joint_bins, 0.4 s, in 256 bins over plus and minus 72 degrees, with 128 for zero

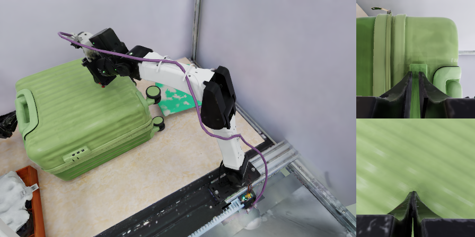R joints 33 113 114 -27 1 -1, 486 3 288, 74 48 -47, 55 -84 0, 0. L joints 17 137 89 48 52 -90, 596 330 167, 82 -57 -1, 1 0 100, 9. Camera -114 3 753, 52 -29 -80, -49 -87 0

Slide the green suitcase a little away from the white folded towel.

128 128 128 128 128 128 0 128 128 129 127 129 129 99
